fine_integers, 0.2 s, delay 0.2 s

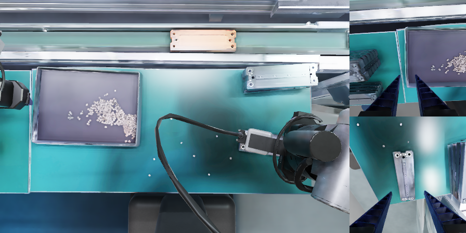R 266 -236 82, 1 0 -100, 98 -19 1, 72. L 361 355 84, 1 0 -100, -4 -100 0, 34. Camera 302 -1 704, 4 1 -100, 0 -100 -1
26640,-23649,8201,24237,19918,91,7166,36134,35464,8394,31407,-564,118,3424

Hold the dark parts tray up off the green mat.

26034,-23769,7736,23692,20634,81,7090,35990,35673,7871,31414,-638,95,3364
